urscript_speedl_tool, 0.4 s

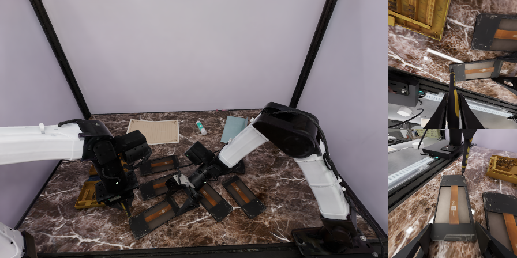R -77 609 348, -72 49 -49, -56 0 83, 73. L -205 516 293, 3 100 -8, 90 1 44, 15. Camera 622, -1 63 78, 100 1 0

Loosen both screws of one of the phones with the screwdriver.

speedl(in_tool([0.004, 0.004, -0.002, 0.01, 0.03, -0.03]), a=5) # right
rq_move(87) # right
speedl(in_tool([-0.005, 0.001, -0.080, -0.05, 0.10, -0.61]), a=5) # left
rq_move(255) # left
